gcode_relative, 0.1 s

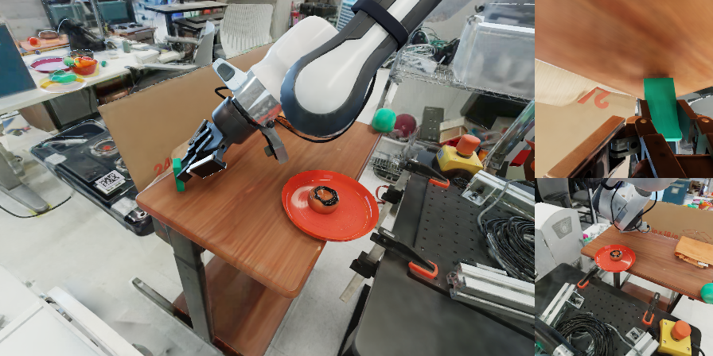R 706 250 46, 45 55 -71, -77 64 1, 29. Camera 374 491 366, 40 -65 -65, -82 -57 7

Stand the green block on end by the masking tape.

G91 G1 X-0.2 Y0.4 Z-2.1 A0.0 B0.0 C0.0 S0.0
